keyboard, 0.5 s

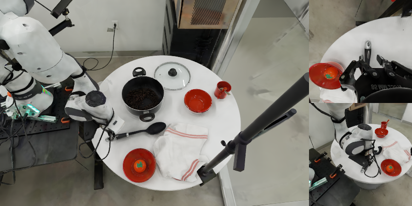R -213 881 365, 0 100 0, -22 0 98, 55. Camera 939, 0 85 53, 100 0 0

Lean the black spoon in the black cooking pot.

> f16
